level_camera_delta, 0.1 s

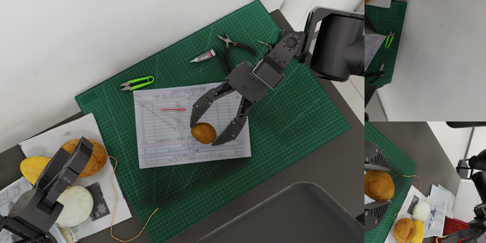R 49 746 162, -59 51 -62, -77 -15 62, 55. L -206 677 120, 31 42 86, 68 -73 11, 85. Camera 909, 0 97 24, 100 0 0

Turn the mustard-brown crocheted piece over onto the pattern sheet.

R495484516488511508460 L527498512502503483499
